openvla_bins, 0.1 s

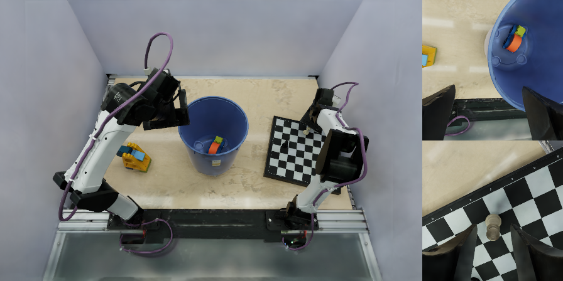R 447 -68 1043, 36 0 93, 77 57 -30, 44. L -123 -56 728, 11 -10 99, 98 -13 -12, 84. Camera 958, 1 -48 -88

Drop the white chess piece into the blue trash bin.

128 128 128 128 128 128 127 112 134 138 125 119 101 248
